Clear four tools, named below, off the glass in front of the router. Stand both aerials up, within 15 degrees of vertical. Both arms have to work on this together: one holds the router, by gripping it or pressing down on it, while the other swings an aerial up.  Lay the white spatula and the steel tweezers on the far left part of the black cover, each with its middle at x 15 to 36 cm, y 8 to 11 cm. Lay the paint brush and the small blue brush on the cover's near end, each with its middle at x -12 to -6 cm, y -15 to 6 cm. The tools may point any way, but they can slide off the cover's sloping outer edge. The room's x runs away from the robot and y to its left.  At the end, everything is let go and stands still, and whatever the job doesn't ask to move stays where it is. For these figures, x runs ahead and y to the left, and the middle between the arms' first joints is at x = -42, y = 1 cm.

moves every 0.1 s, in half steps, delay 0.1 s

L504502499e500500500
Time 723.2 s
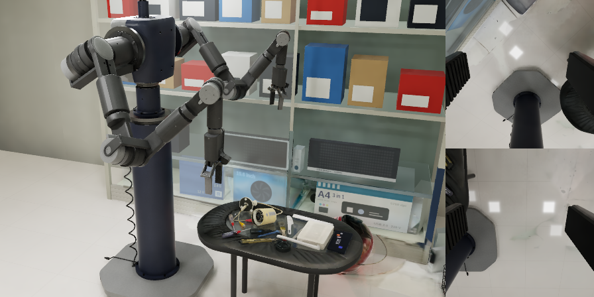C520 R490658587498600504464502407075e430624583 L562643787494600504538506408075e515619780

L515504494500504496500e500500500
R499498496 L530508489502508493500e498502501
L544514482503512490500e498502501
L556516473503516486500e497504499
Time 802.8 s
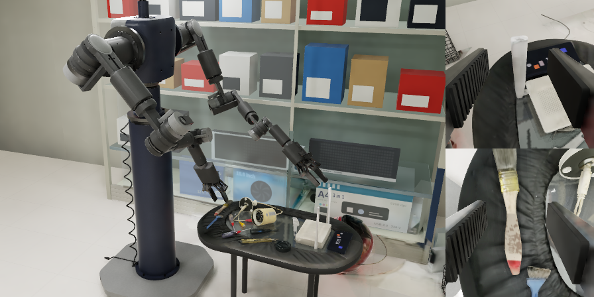C520 R496719696537590523583480448049e446620600 L598687668560557444432500427049e510630789

R502470499
R504480499
R504494500
hold
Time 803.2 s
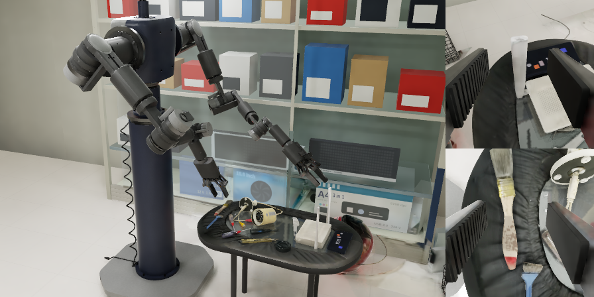C520 R497715696537590523583479448049e447618599 L598687668560557444432500427049e510630789

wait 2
L498504501501502502500e502498499
L489518500503506503500e503500501
L479534501508510504500e501500502
L471544502511514507500e501500502
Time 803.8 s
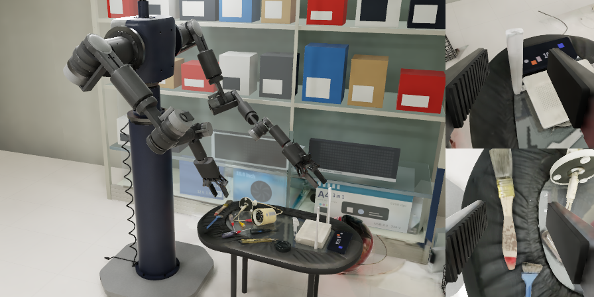C520 R497714696537590523583479448049e447618599 L596689668557559443429501429049e510630789

L463554503512518508500e501500502
L458556501509522507500e500502504
L456556501509524507500e500502506
L454554502507522508500e500502506
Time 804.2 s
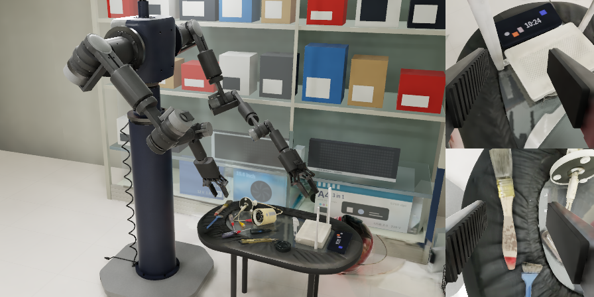C520 R497714696537590523583479448049e447618599 L587701667545566440419502442049e510630790

L456546501504520505500e500502506
L460538502503518503500e500502506
L467532502503516503500e501500502
L477522500501512504500e501500502
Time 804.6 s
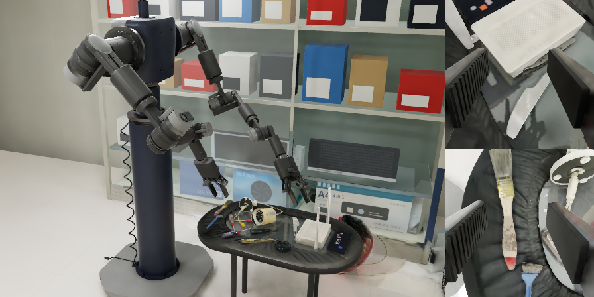C520 R497714696537590523583479448049e447618599 L578710667533570436411501455049e510631791

L487512500501506502500e500500500
L496502500e501500502
hold
hold
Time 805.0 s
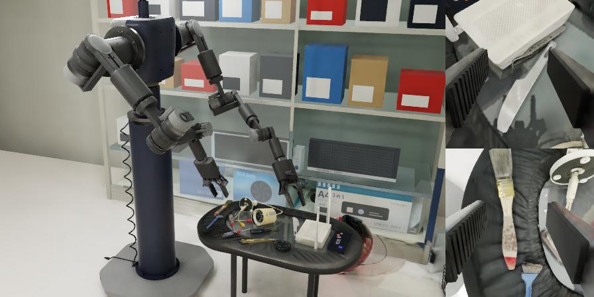C520 R497714696537590523583479448049e447618599 L575713668529571436409500459049e510631791

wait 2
L500514500e502498493
L501544497499502503500e500492477
L501562497e500486464
L504546499e499488468
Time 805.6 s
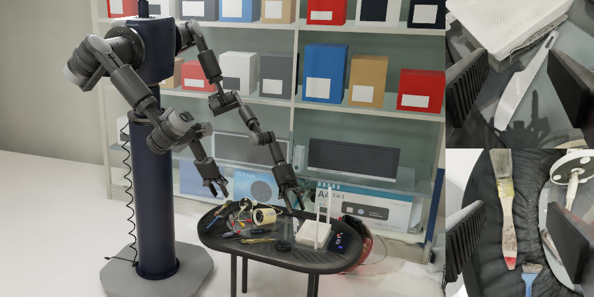C520 R497714696537590523583479448049e447618599 L574720668528571435408499460049e510630789

L502518499e499494485
hold
hold
hold
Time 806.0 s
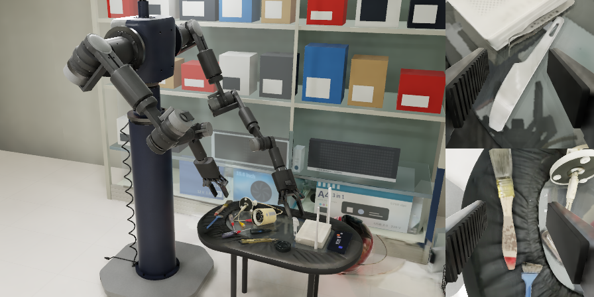C520 R497714696537590523583479448049e447618599 L574725668527571435408499460049e510629785

hold
L505510496501500497494
L509522495501498497494
L505524492500498500495
L504516492
L502512495
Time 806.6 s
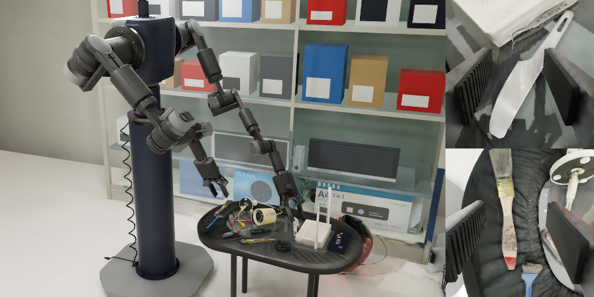C520 R497714696537590523583479448049e447618599 L576729667529571436409500459043e510626780

L501514497
L495516504
L492514507
L496508506
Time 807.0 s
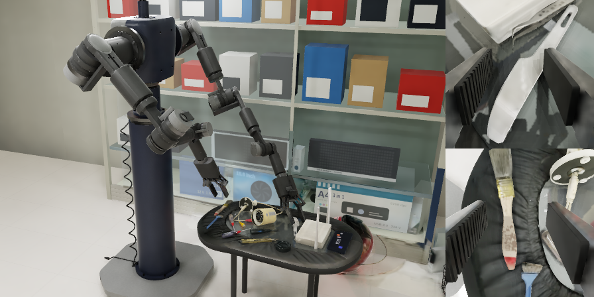C520 R497714696537590523583479448049e447618599 L576731667529571436409500459043e510624776

L500504504
L496508506
L491506505503506501500e496504501
L487502505503510503500
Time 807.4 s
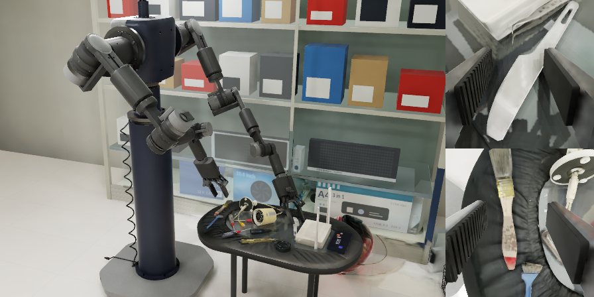C520 R497714696537590523583479448049e447618599 L576731668529571435408501461043e510624776

L489496500501506504500
L492498503503506501500
L492500503503508501495
L492500503503508501495
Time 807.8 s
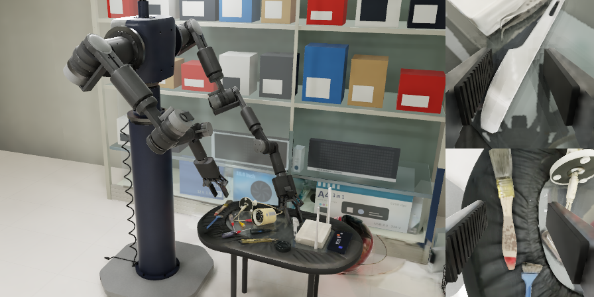C520 R497714696537590523583479448049e447618599 L573732668523573435406500466042e511624777

L494498502503504501500
L494498502503506501500
L492502503503506501500
L496498500502504499500
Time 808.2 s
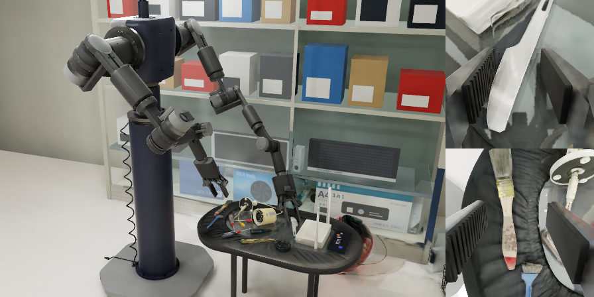C520 R497714696537590523583479448049e447618599 L572731669520574436404500471037e512622777

hold
L496500500
L496500501501502502500
L494502502501504502500
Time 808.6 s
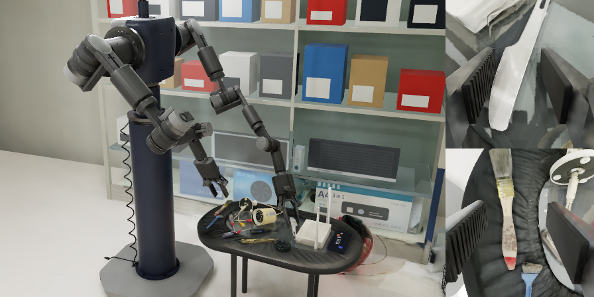C520 R497714696537590523583479448049e447618599 L571731669518575436404501473037e513622777

L496498501503504501500
L496500501
L496500501500504500500
L494500502
